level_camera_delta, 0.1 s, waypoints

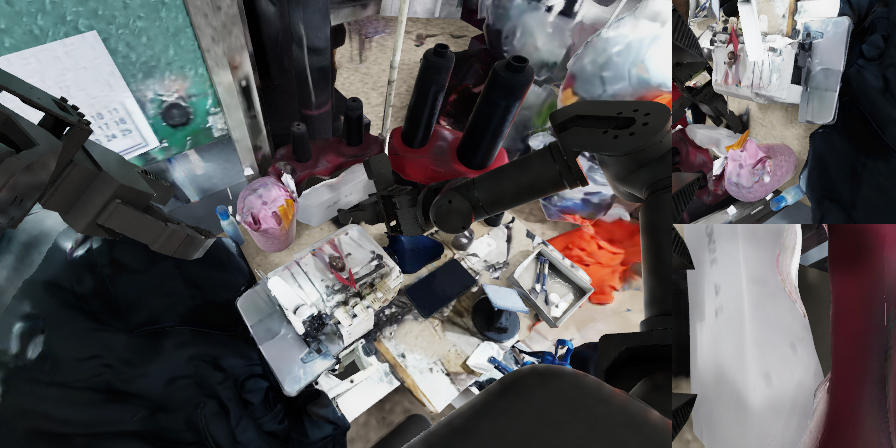R 46 693 519, -46 69 57, 83 10 55, 92. L -175 331 225, 32 90 31, -70 0 72, 88. Camera 699, 0 83 55, 100 0 0

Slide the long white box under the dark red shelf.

R492499512501500500499 L500500500500501500501
